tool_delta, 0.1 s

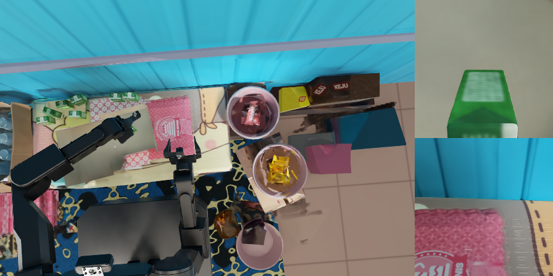R -109 1206 97, -8 34 94, 100 -3 9, 99. L -353 1279 147, 8 99 7, 63 1 -78, 25. Camera 1377, -1 100 9, 100 1 0

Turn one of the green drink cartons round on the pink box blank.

L498500514500499500494
